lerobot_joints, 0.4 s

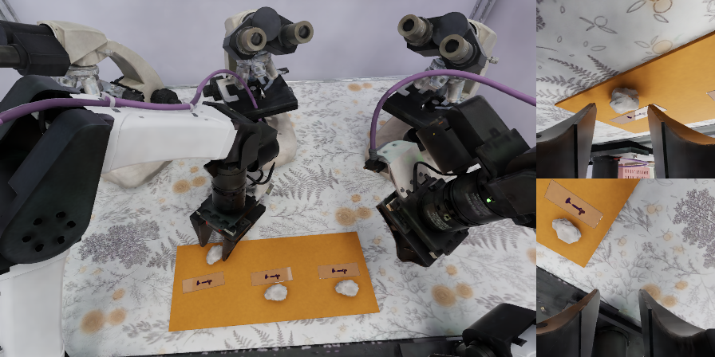R joints 26 54 46 -60 -4 -9, 154 -224 129, 31 22 -93, 59 -81 1, 39. L joints -44 121 84 -64 3 -7, 220 87 27, -15 11 -98, -59 -80 0, 49. Camera -47 -2 571, 61 -2 -79, -5 -100 -1
{"right_j1.pos": 25.6, "right_j2.pos": 54.4, "right_j3.pos": 45.6, "right_j4.pos": -60.1, "right_j5.pos": -3.7, "right_j6.pos": -9.5, "right_grip.pos": 44, "left_j1.pos": -43.8, "left_j2.pos": 120.7, "left_j3.pos": 84.2, "left_j4.pos": -63.9, "left_j5.pos": 3.4, "left_j6.pos": -6.7, "left_grip.pos": 56}

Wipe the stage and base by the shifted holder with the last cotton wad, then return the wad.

{"right_j1.pos": 25.6, "right_j2.pos": 54.4, "right_j3.pos": 45.6, "right_j4.pos": -60.1, "right_j5.pos": -3.7, "right_j6.pos": -9.5, "right_grip.pos": 45, "left_j1.pos": -44.3, "left_j2.pos": 121.1, "left_j3.pos": 82.2, "left_j4.pos": -62.0, "left_j5.pos": 3.1, "left_j6.pos": -6.8, "left_grip.pos": 57}
